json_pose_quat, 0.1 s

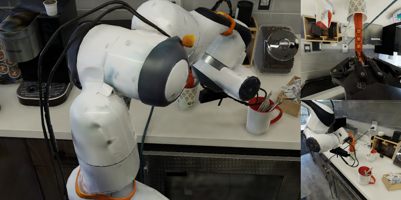R 601 -152 264, 88 40 -26, -41 91 0, 17. Camera -465 -130 901, 78 10 -62, 11 -99 -2
{"arm": {"position": [0.601, -0.152, 0.264], "rotation": [0.594, -0.168, 0.777, 0.127], "gripper": 0.017}}

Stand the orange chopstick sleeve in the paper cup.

{"arm": {"position": [0.604, -0.150, 0.230], "rotation": [0.592, -0.171, 0.777, 0.128], "gripper": 0.000}}
